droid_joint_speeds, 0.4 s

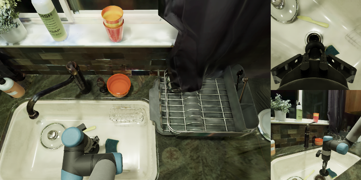R joints -176 -57 121 -154 -90 -31, 495 168 -122, 0 0 -100, 57 -82 0, 33. Camera 358 -74 823, 45 1 -89, 1 -100 -1

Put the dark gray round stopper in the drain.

[0.05, 0.15, -0.10, -0.05, 0.00, 0.05, 1.00]
